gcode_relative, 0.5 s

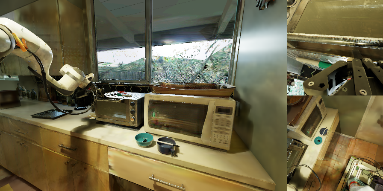R 688 134 259, 71 -27 -65, 13 96 -25, 0. Camera 33 -602 431, 86 49 -17, 49 -87 0

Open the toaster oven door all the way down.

G91 G1 X-0.1 Y-0.1 Z0.0 A0.0 B0.0 C0.0 S0.3
